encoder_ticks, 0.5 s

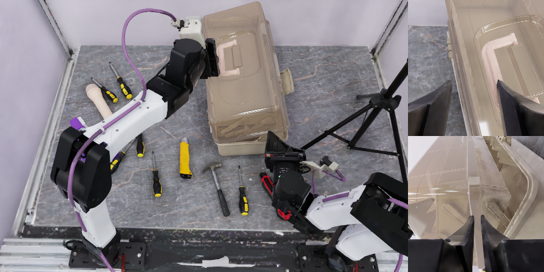R joints 54 82 11 72 62 75, 287 -139 163, 99 -14 -1, -4 -25 -97, 10. L joints -33 102 84 0 -17 -19, 480 44 258, 92 -24 -29, -18 -96 23, 52. Camera -169 17 962, 50 3 -87, 2 -100 -3
2658,2985,2173,2863,2757,2899,10,1676,3211,3006,2052,1849,1833,52

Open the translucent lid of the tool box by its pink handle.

2654,2982,2169,2863,2737,2895,0,1813,3241,3044,2007,2147,2008,51
